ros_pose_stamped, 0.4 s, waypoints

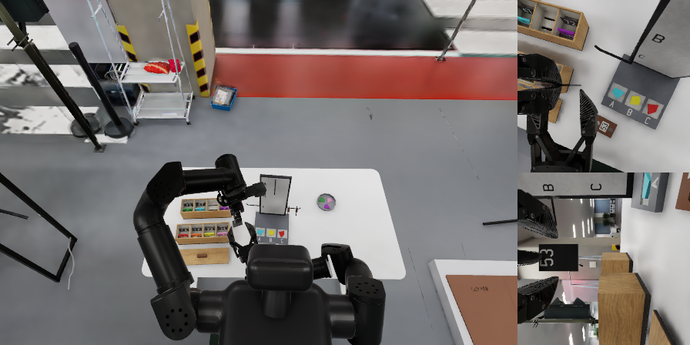R 407 146 146, 92 37 -8, -38 93 0, 59. L 416 150 181, 0 0 -100, -93 -38 0, 2. Camera -123 37 1324, 57 2 -82, 4 -100 0
right_pose: {position: {x: 0.4066, y: 0.1458, z: 0.1461}, orientation: {x: -0.139, y: 0.721, z: 0.131, w: 0.666}}
right_gripper: {position: 0.0595}
left_pose: {position: {x: 0.4160, y: 0.1503, z: 0.1814}, orientation: {x: 0.829, y: -0.559, z: 0.000, w: 0.002}}
left_gripper: {position: 0.0024}

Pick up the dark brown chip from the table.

right_pose: {position: {x: 0.3748, y: 0.1257, z: 0.1382}, orientation: {x: -0.144, y: 0.760, z: 0.144, w: 0.618}}
right_gripper: {position: 0.0598}
left_pose: {position: {x: 0.4368, y: 0.1644, z: 0.1800}, orientation: {x: 0.824, y: -0.567, z: 0.005, w: 0.004}}
left_gripper: {position: 0.0000}
